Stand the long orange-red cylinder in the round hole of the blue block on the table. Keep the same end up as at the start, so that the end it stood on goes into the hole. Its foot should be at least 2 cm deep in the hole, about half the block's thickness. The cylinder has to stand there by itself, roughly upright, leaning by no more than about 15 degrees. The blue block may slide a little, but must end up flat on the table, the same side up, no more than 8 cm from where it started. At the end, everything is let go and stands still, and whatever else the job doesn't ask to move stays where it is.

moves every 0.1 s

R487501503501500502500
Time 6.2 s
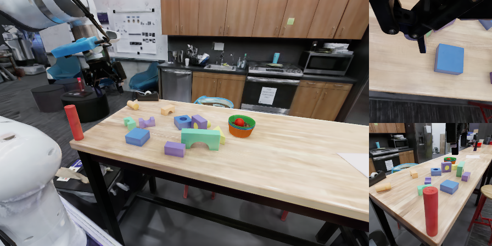C529 R435556390519598488405521522089e404468281

R474502506502500503500
R460504509503500505500
R452504511504501506500
R451504511504502506500
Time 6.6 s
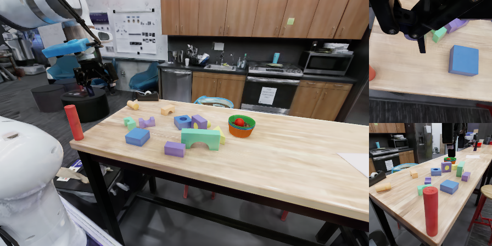C529 R424557392515599491404516522089e405468280

R451505512504502506500
R451505512504502506500
R451505512504502506500
R451505512503502506500
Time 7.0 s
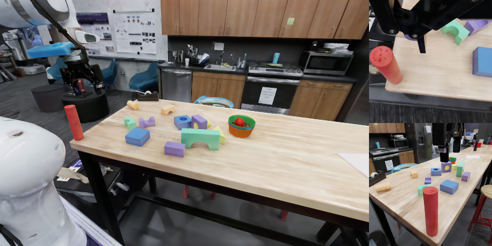C529 R411558395509599495403510522089e405468280

R451504513503502507500
R453504513503502507500
R464502511502502505500
R469501510501502504500
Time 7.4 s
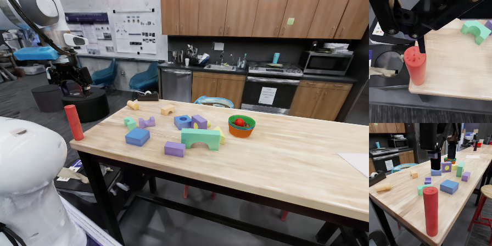C529 R400560397505600498403505522089e406468280

R472500510501502503500
R473499510501502503500
R475499509500502503500
R477499508500502503500
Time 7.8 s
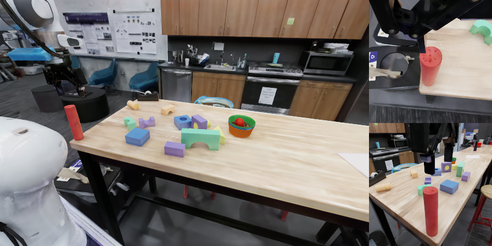C529 R393560398503600500403503523089e406468282

R480499508500502503500
R482499508500502503500
R483499507500502502500
R483499507
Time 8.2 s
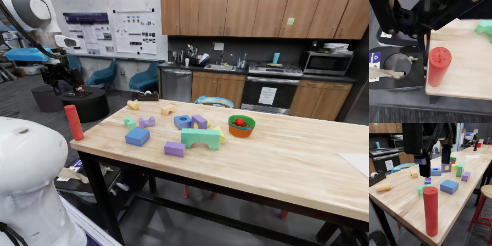C529 R390561399502600500403502523089e406467283

R483499506
R486498506
R489498505
R491498505500501503500
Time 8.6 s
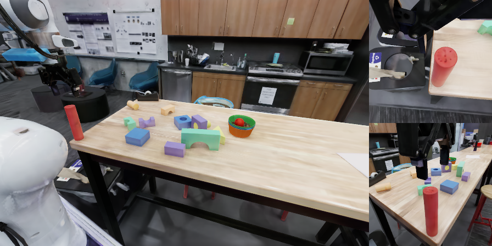C529 R388561400503600500403502523089e406467284

R492498504
R493498504
R493498503
R494498503
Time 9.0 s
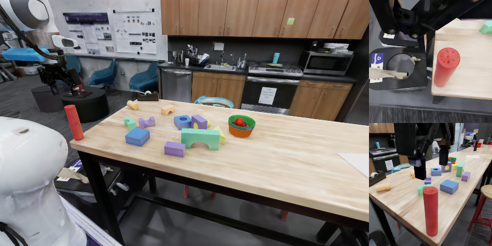C529 R387561400501600500403501524089e406467284

R496498503
R498499502
hold
hold
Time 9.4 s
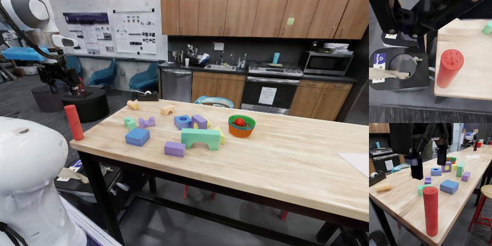C529 R386561401500600500403500524089e406467285

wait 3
R500507500
R499514501
R499526502
R498534502
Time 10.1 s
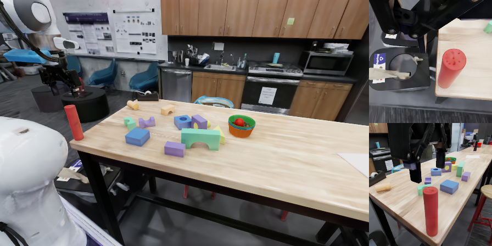C529 R385563402499600500403499524089e407466287

R499533500
R499531499
R500526499
R501523498
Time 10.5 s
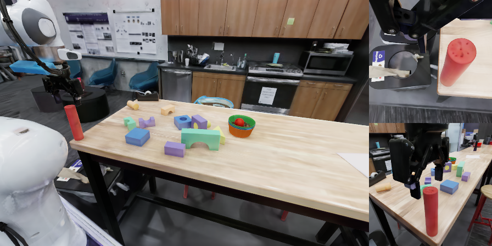C529 R384571402499600499403499524089e407465292

R502520498
R503517498
R503514498
R503513498501500498493
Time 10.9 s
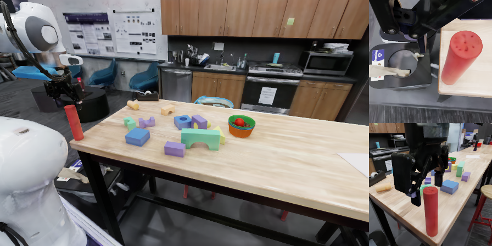C529 R384575402498600499403499524089e407465293

R503513498501500498493
R504512498501500498495
R505511498501500498490
R505510498501500498489
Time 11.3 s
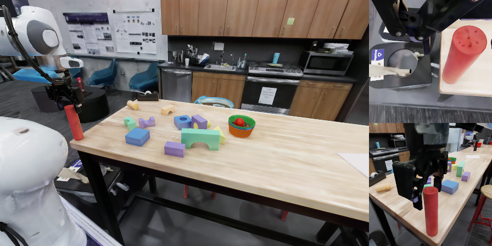C529 R384578402498600499403499525075e408465295

R505508498501500498460
R505506498501499498460
R505505498501499497460
R505505498501499497460
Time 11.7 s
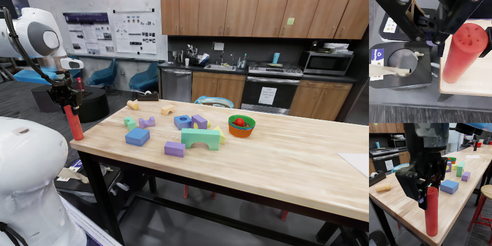C529 R384578402498600499403499525042e407465295

R505504498501499498460
R506502499501500498463
R506502499501500498464
R506502499501500498464
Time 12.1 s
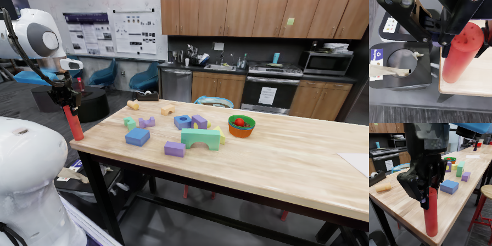C529 R384579402499600499403499524035e407465295

R506502499500500498464
R505502498
R505502498
R504502498
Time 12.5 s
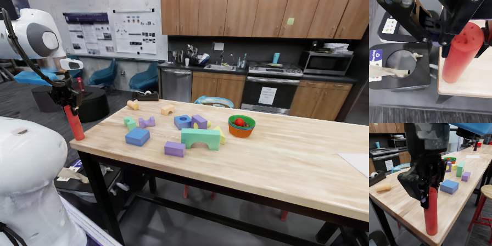C529 R384579402500600500403500524036e407465295

R503502498
R503502498
R503502498
R502502498
R502502498
R502502498
R502502498
R502502498
R502502497
R502489497
R502476497
R502455497
R500436498
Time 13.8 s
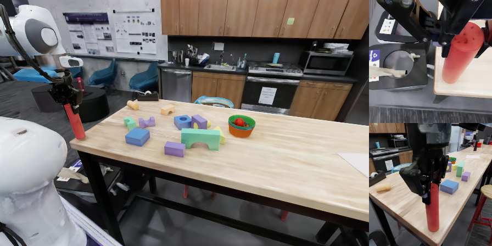C529 R386575402501600500403501525035e406466292

R506424503
R513420506
R525436508501499502490
R534454509501500502490
